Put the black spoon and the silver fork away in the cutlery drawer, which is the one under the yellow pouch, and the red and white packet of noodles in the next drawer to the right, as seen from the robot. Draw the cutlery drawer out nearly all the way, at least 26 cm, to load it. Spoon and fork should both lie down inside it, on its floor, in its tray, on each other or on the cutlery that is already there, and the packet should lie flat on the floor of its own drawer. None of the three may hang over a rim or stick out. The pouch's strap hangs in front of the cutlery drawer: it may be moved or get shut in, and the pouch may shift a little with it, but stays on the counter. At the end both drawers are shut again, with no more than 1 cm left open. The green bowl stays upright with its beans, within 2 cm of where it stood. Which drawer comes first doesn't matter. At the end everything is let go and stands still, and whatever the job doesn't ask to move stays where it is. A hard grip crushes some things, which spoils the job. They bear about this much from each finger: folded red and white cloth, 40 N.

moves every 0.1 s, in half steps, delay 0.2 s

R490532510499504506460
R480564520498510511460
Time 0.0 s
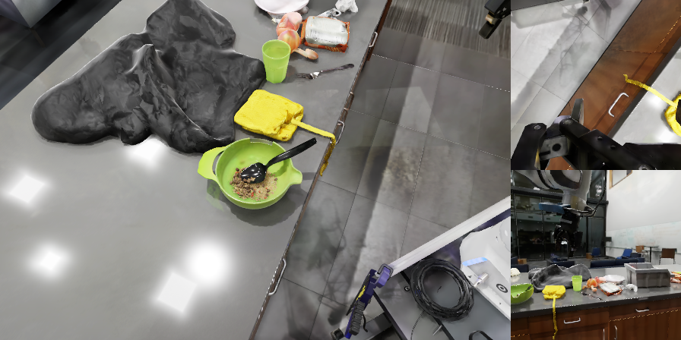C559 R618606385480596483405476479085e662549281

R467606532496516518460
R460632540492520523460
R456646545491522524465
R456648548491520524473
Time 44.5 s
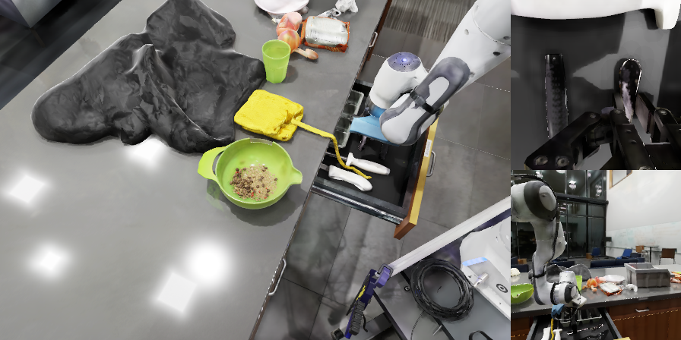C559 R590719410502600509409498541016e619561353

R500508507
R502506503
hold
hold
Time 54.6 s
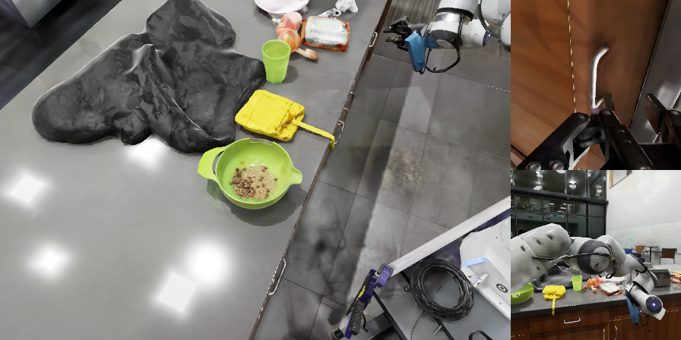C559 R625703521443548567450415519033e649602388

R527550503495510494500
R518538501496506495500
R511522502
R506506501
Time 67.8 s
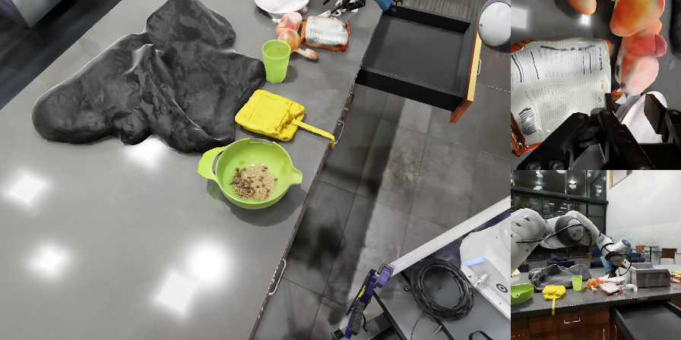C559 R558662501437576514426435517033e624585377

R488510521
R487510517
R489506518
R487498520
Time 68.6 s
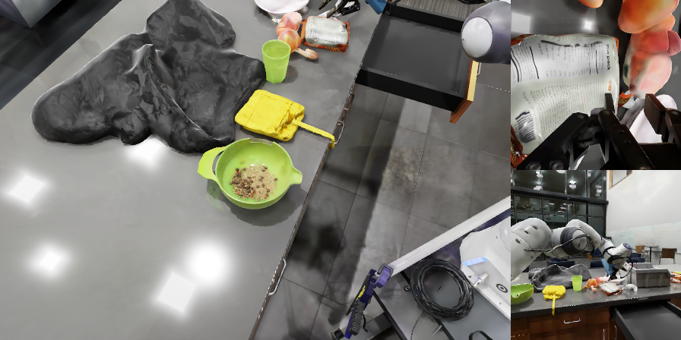C559 R557666504437577512425436517033e623593381

R501490502
R503500498
R504504495
R504504495
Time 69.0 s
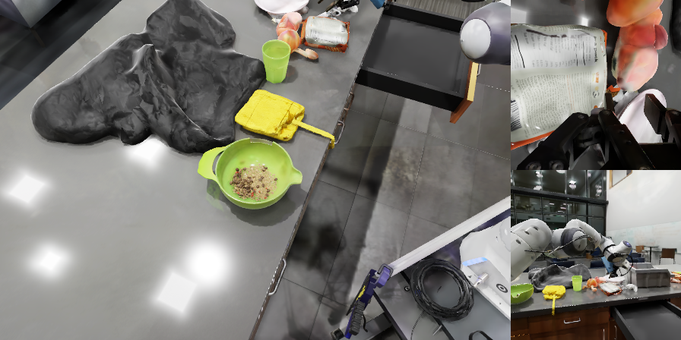C559 R557663505436576513426435516033e622593381

R501504494
R501504494
R501502494
R499500496
hold
R499496498
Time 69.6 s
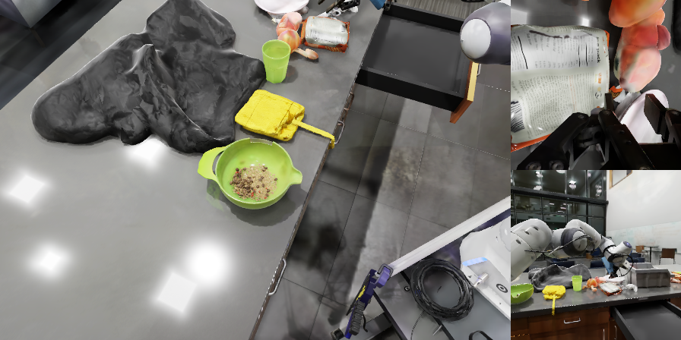C559 R557664505436576513426435516033e623593381

R499496498
R499496498
R499496498
R474510502500498500540
R449522505500496500540
R430538509500496500540
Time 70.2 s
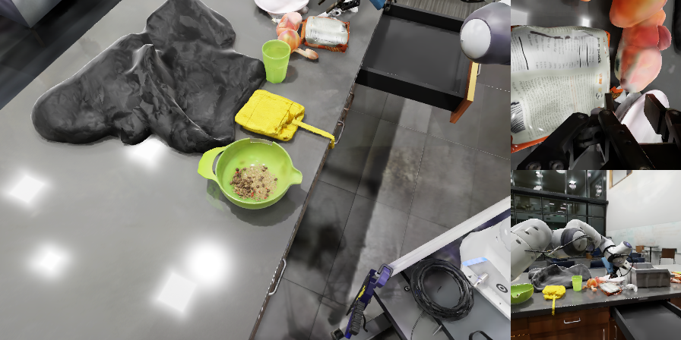C559 R557664505436576513426435516036e622594381

R417554516502496499540
R447566516500498497532
R479570515502500499524
R508558514500500500516
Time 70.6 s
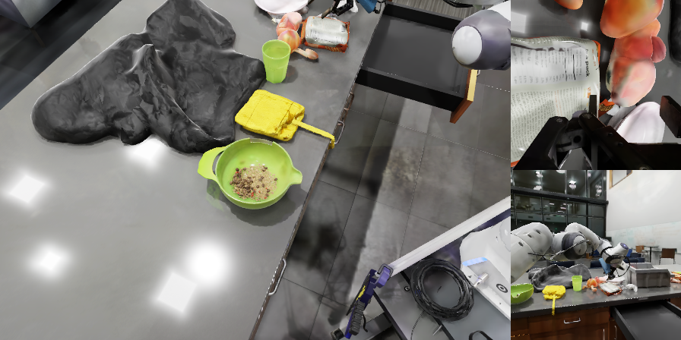C559 R547669503436576510425435514069e620598382

R522542516503502500508
R525528517
R524522512
R526520508
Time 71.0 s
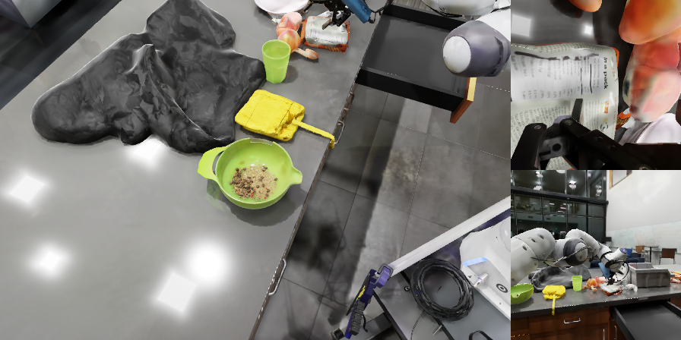C559 R550676503437577509424436514084e620603383

R528516501
R545512494
R564510485
R583508478
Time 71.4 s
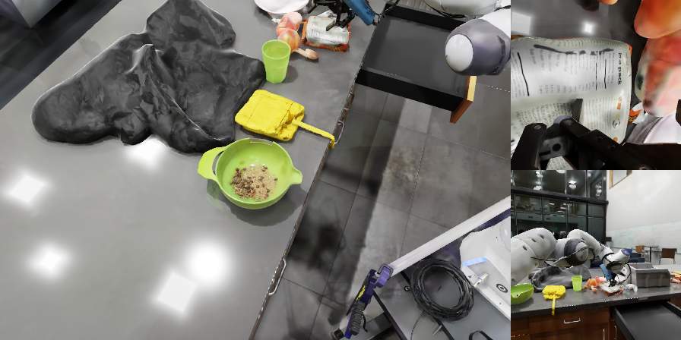C559 R553678504437577510424436513084e621601383

R596510472
R602510467
R603510464
R601510462
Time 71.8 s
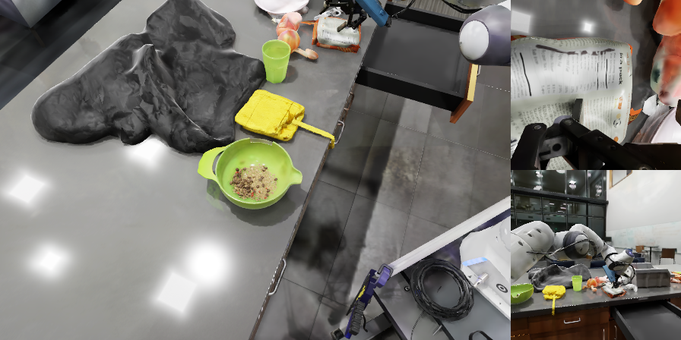C559 R566678502436576510425436513084e625594382

R599510462
R587508466
R577508470
R551508478
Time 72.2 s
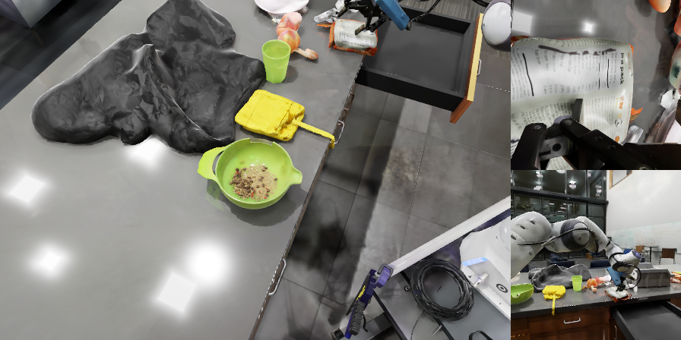C559 R580678498436576510425435513084e630586380

R529508486
R513508490
R505508496
R504508499
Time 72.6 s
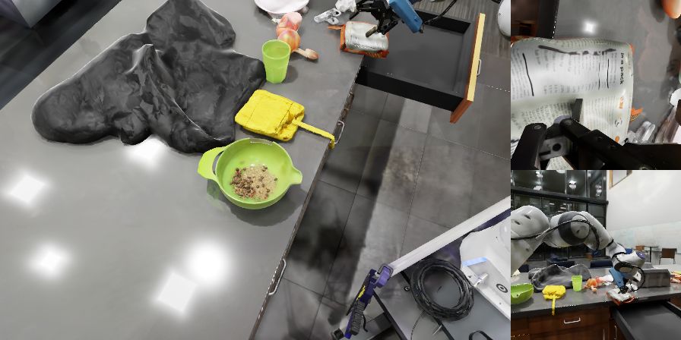C559 R586678495436577510425436513084e633582378

R503508500
R504508502
R504508502
R504508502
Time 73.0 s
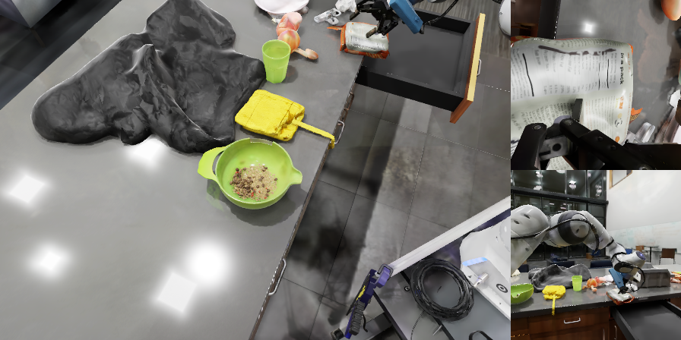C559 R586678495436576510425435513084e633582378

R504508502
R504508502
R504508502
R506492501
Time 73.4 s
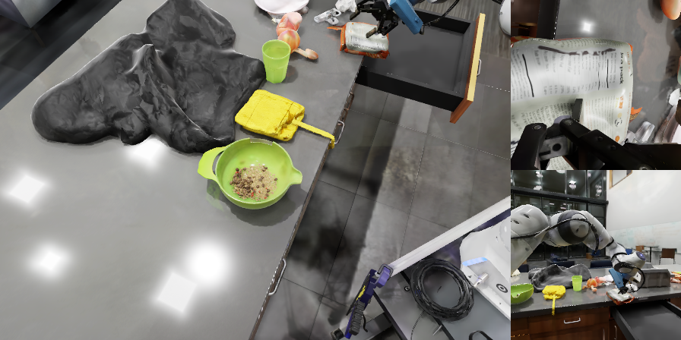C559 R586678495435576511426435514084e633581378

R508474501
R530456497502500506500
R550436493503500515500
R584440485505500531500
R611446478506498545500
R628460475508498554500
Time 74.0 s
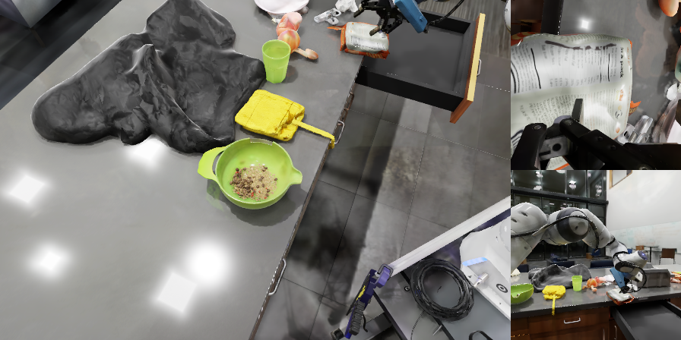C559 R591674495432573513429431513084e637579377

R631466475508498558500
R613494478512498566500
R593520484515496571500
R555564497516496573500
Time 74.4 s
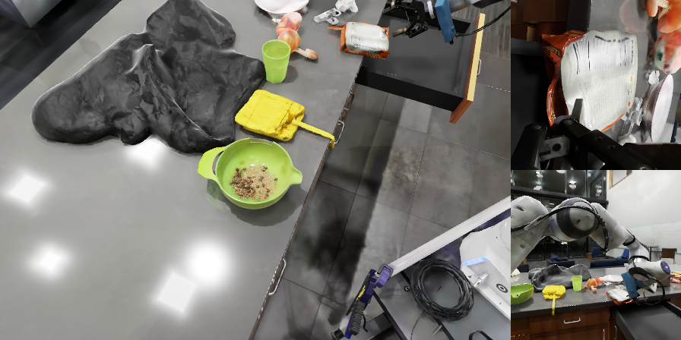C559 R613671490416551516450414511084e651580378

R530598507516496573500
R476590525514498559500
R435570540513496548500
R414532549510496530500
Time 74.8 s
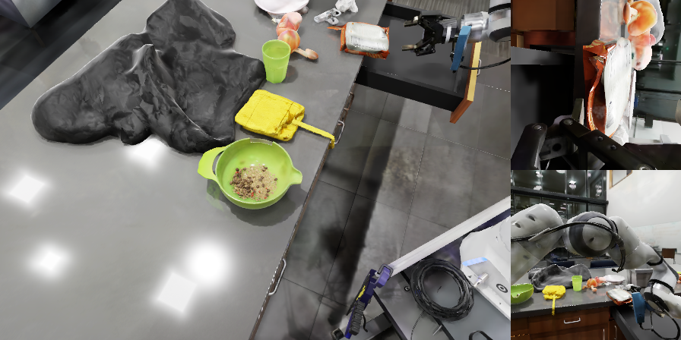C559 R621684486404520519481402506084e663591382

R408498551507494517500
R424480546506494508500
R500500500500500500500
R500500500
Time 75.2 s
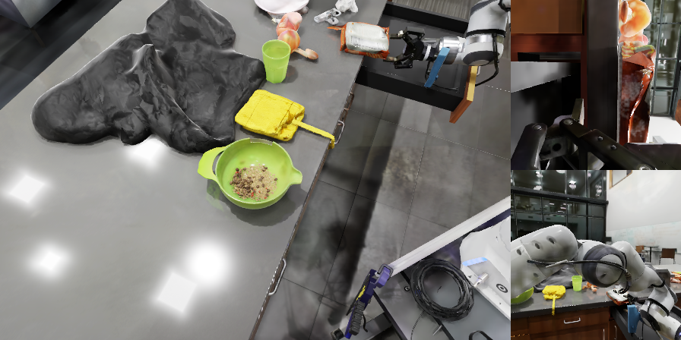C559 R610691487402508518493400504084e665604387

R513506498
R513498500
R510490507
R507488510
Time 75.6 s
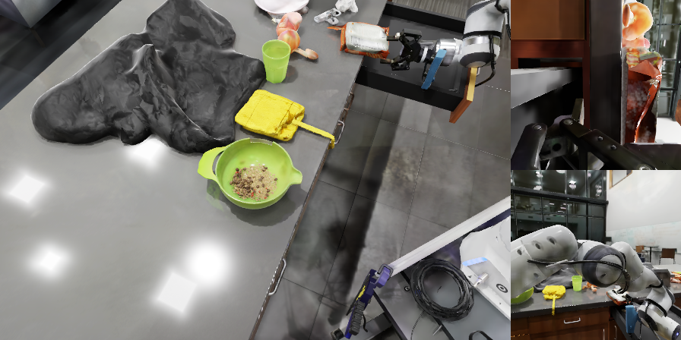C559 R609692486402508518493400505084e664604387

R507486510
R507486510
R507488510
R506490508
R502494506
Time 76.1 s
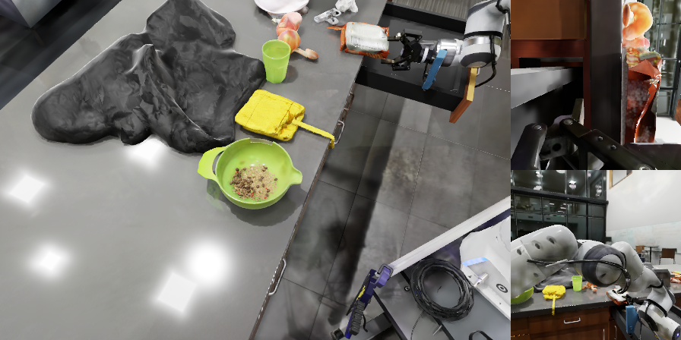C559 R610691487402508519493400504084e664603387

hold
hold
hold
hold
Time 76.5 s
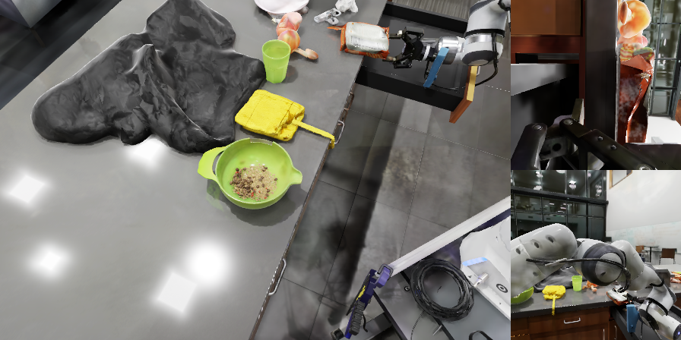C559 R610690487402508519492400504084e664603386

R498496511498498501500
R500488520501498502500
R497482530504496502500
R495480534504496502500
R483488530504496502500
R471496524502496503500
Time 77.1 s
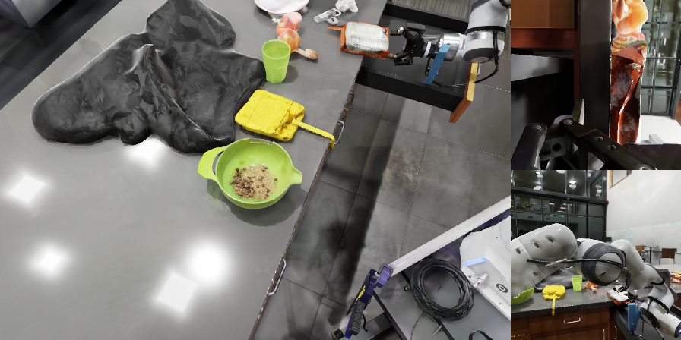C559 R611687490402508519492400503084e664603386

R461506519502496503500
R456512515
R466514515
R480512513
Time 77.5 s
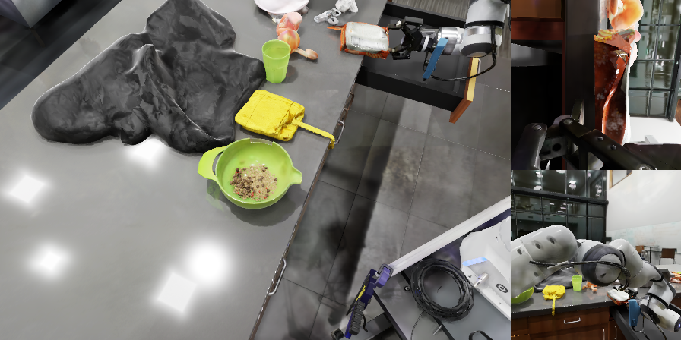C559 R607685493402508518493400502084e663604387

R490510513
R496508511
R497508510
R497508510
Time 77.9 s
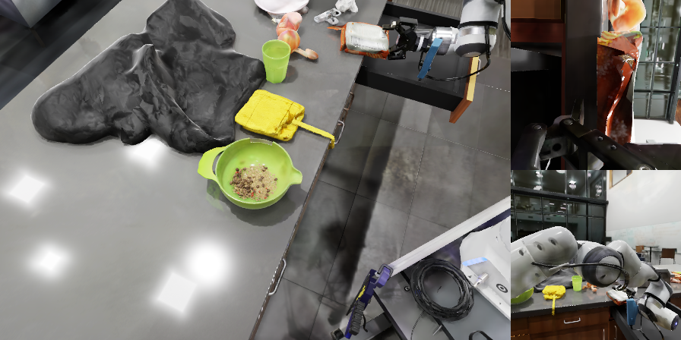C559 R605686493402508517492400502084e662605387

R496508508
R496506505
R498502504
hold
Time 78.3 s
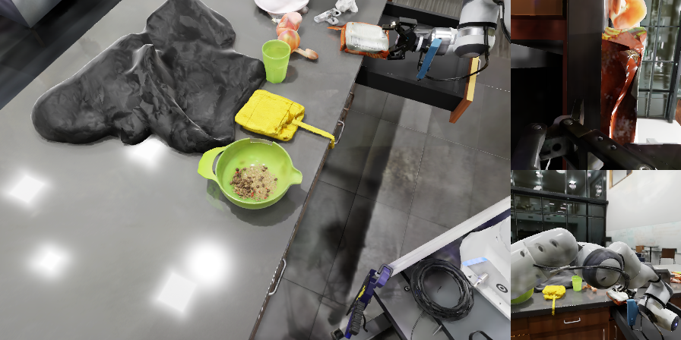C559 R604687494402507518493400502084e662606388

hold
R500496497
R500498497
R499498496
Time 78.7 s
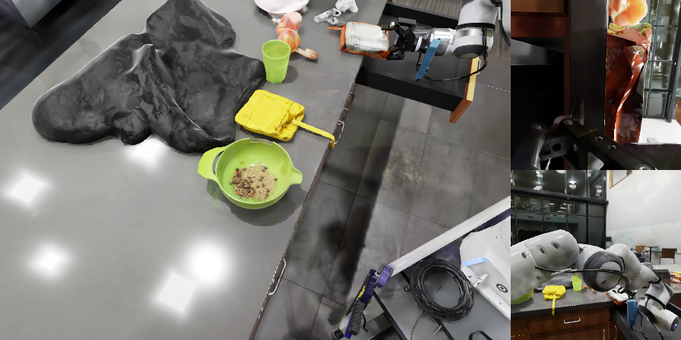C559 R604687495402507518494400501084e662608388

R499498496
R499498496
R499498496
R499498496
R499498496
R499498496
R499498496
R499498496
R501498494
R501498494
R501498494
R500498497
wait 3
R502498499500500500460
R502498499500500500460
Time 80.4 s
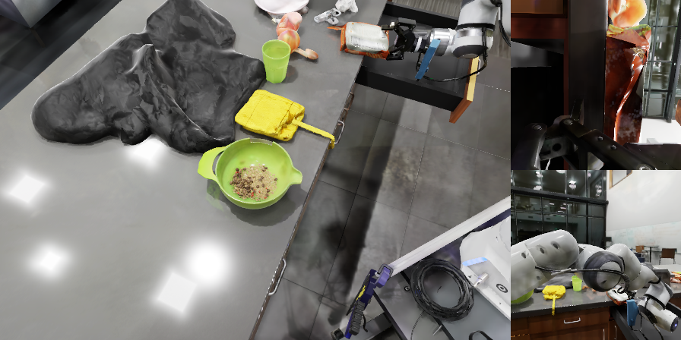C559 R604687494402506518494400502084e662607388

R502500499500500500460
R502500499500500500460
R502500499500500500460
R503500500500500500460
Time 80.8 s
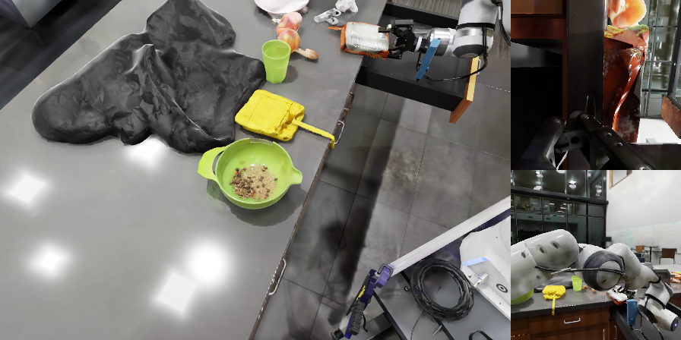C559 R604687494402506518494400502055e662607388

R503500500500500500460
R503500500500500500463
R503500500500500500469
R501500502500500500469
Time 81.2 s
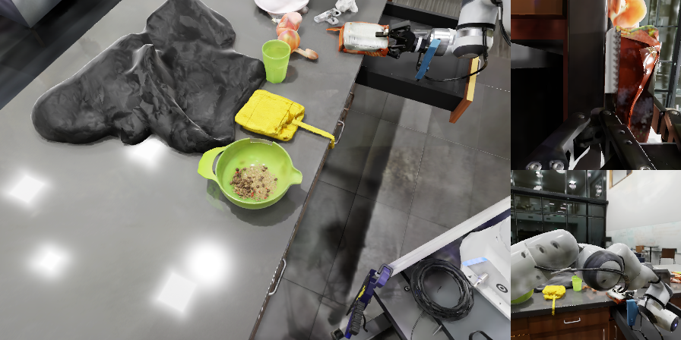C559 R604687494402506518494400502032e662607388

R500500500500500500469
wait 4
R502488499
R503478498
R506458498
R506444495
R508432494
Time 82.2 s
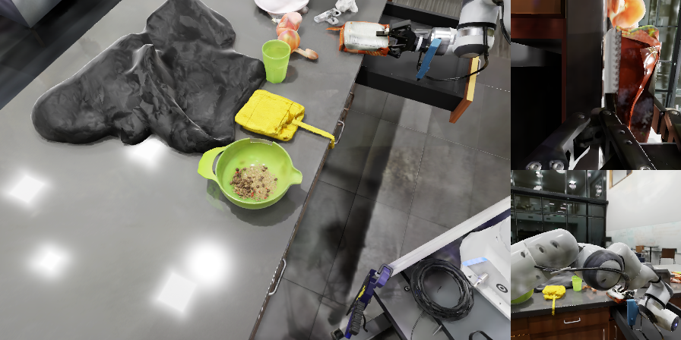C559 R604685494402506518494400501032e662605387

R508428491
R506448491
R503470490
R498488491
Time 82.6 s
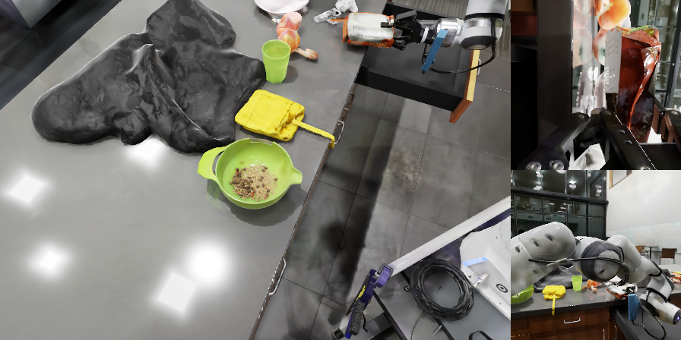C559 R606676494402506518494400501032e662600386

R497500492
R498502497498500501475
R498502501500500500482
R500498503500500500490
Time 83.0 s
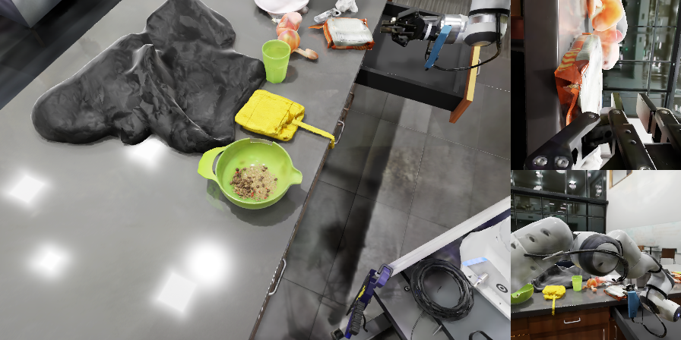C559 R606674493402506518494400502011e662597385

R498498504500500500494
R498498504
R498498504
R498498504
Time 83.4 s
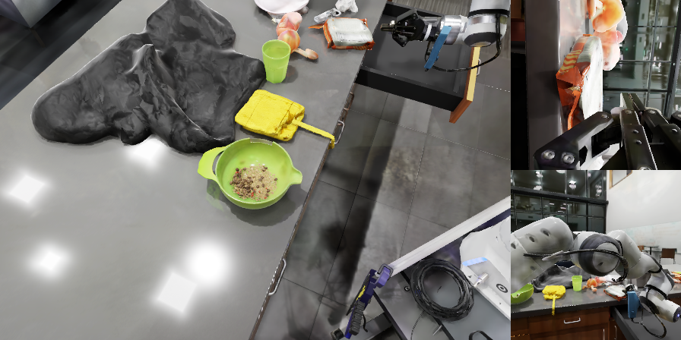C559 R606674493402506518494400502000e662597385

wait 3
R501502504
R502502503
R502502503
R501504502
R501504502
R501504502
R501504502
R501504502
R501504502
R501504502
R501504502
R480482510499494481540
R461462519496490461540
R433446524494486442540
R412434525493482430540
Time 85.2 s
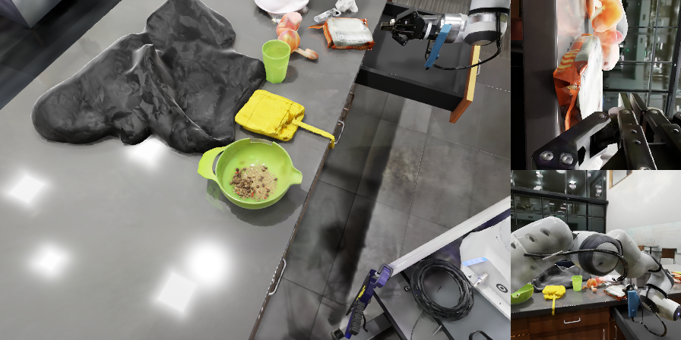C559 R605673494402511516489401503012e660595385

R395446520495484429540
R391466518496486434540
R395498513497490442540
R404520511498490450540
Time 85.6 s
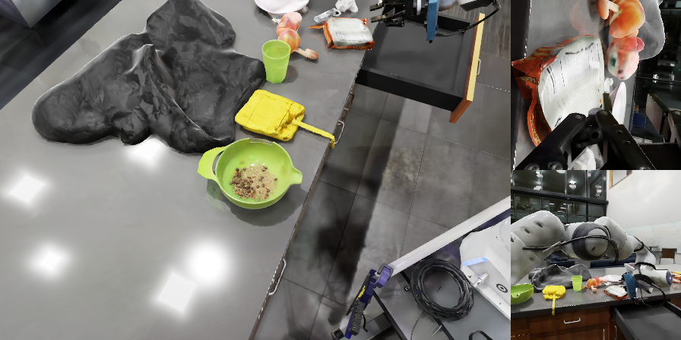C559 R590664498410543506457410503044e648590383

R411532511500492456532
R415534516501492457524
R421542518499492458515
R425550523499492458507
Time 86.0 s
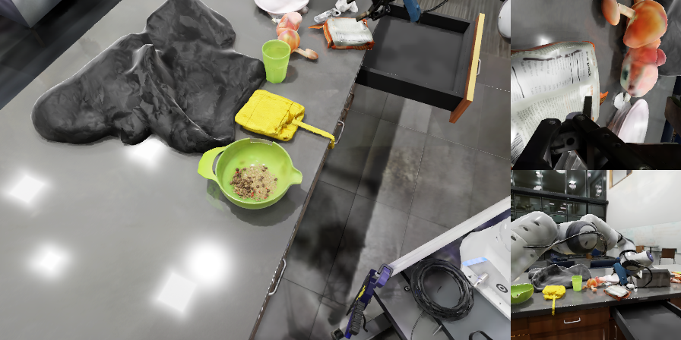C559 R575665499422563501437422502077e636590383

R459558522502494469500
R493564520503496480500
R519558519503496490500
R535550517
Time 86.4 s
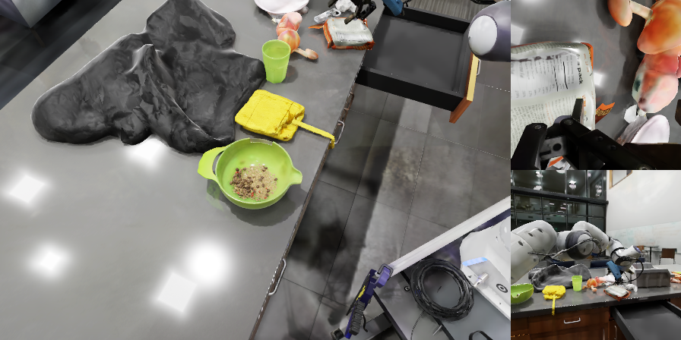C559 R565671500434575498425434500084e629597384

R535536514502500499500
R532528509
R539518509503506500500
R546516508504512499500
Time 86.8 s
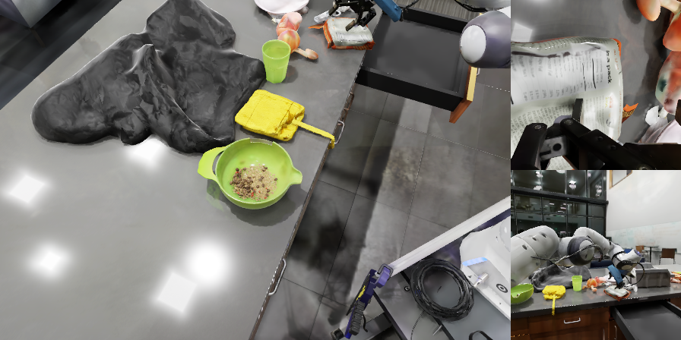C559 R570678502435576499424435502084e629601386

R558514507503518500500
R567512500502522499500
R577512493499526498500
R580512488499526498500
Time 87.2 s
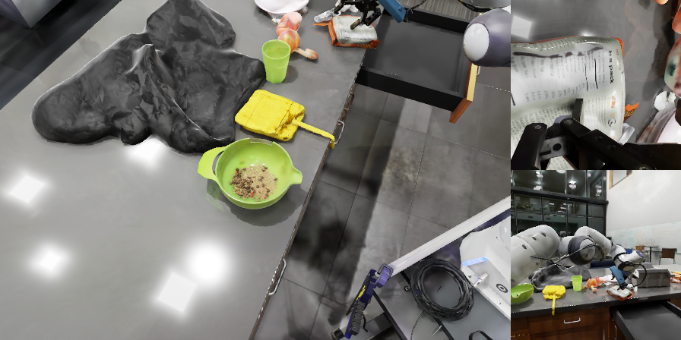C559 R576678506435576506424435507084e630599385

R580512483497528500500
R577512480497528500500
R557512476497518500500
R536512471497510500500
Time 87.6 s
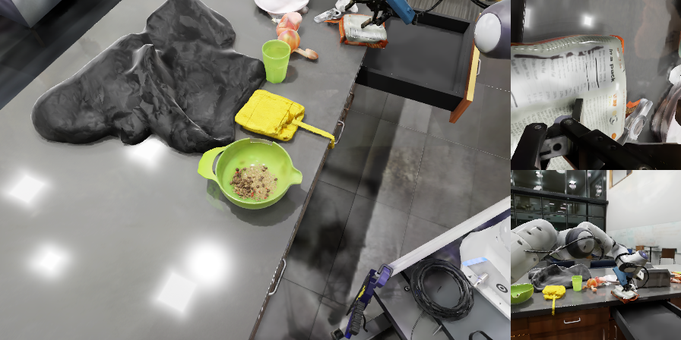C559 R586678508437576516426435517084e632593384

R519512471
R511512474
R508512477
R506512478
